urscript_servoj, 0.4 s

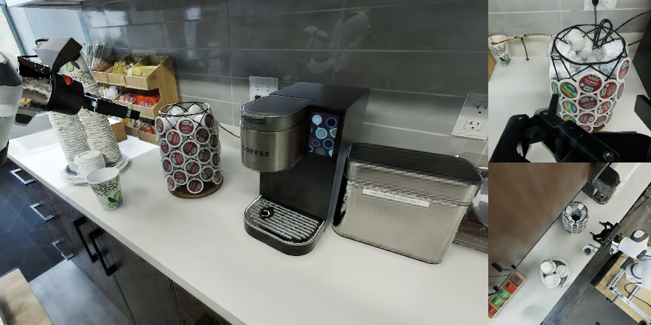R joints 32 -55 -35 -163 -95 160 -105, 458 36 300, 88 2 -48, 0 -100 -3, 88. Camera 171 -542 462, 70 54 -47, 60 -80 -3
servoj([0.5545, -0.9658, -0.6026, -2.8478, -1.6519, 2.7874, -1.8391])
rq_move(1)

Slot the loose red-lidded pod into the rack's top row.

servoj([0.5378, -0.9904, -0.5762, -2.8702, -1.5989, 2.7443, -1.8891])
rq_move(0)
